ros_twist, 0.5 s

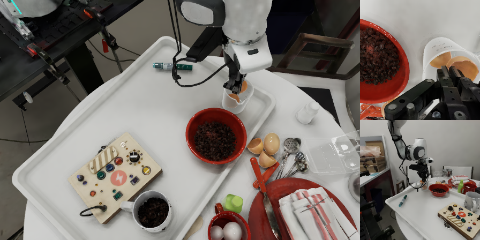R 644 172 94, 11 6 -99, -16 99 4, 4. Camera 782 -222 659, -31 34 -89, 75 66 -1

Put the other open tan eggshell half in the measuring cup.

twist: {linear: {x: -0.001, y: 0.001, z: -0.007}, angular: {x: 0.00, y: 0.00, z: 0.00}}
gripper: {position: 0.000}
